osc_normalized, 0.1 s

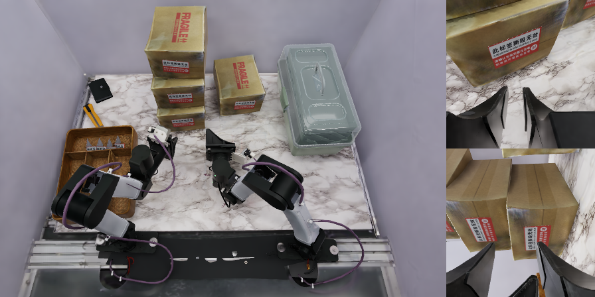R 366 39 109, 100 5 -1, -1 1 -100, 49. L 359 183 94, 93 -34 -13, -35 -94 0, 16. Camera -133 -19 982, 46 1 -89, 4 -100 1

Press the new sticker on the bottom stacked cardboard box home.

[0.000, 0.000, 0.000, 0.000, 0.000, 0.000, -0.21, 0.039, -0.015, -0.010, 0.003, 0.007, 0.000, 1.00]
